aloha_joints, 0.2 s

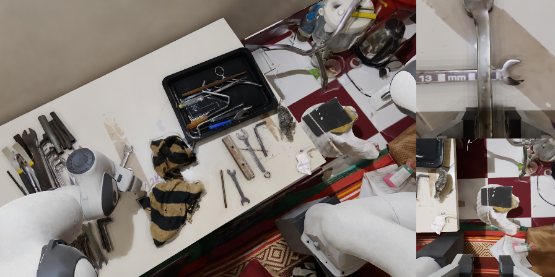R joints -22 -40 -27 -158 -20 119 15, 219 -573 297, -1 0 -100, -6 -100 0, 23. L joints -8 27 -5 -138 7 165 74, 465 199 27, -1 -1 -100, -75 -66 1, 25. Camera 170 18 1015, 26 -15 -95, -50 -87 0
[-0.138, 0.468, -0.092, -2.417, 0.130, 2.879, 1.287, 0.32, -0.381, -0.690, -0.467, -2.757, -0.343, 2.083, 0.268, 0.29]

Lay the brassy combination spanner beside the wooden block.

[-0.157, 0.517, -0.072, -2.374, 0.144, 2.889, 1.274, 0.33, -0.381, -0.690, -0.467, -2.757, -0.343, 2.083, 0.268, 0.29]
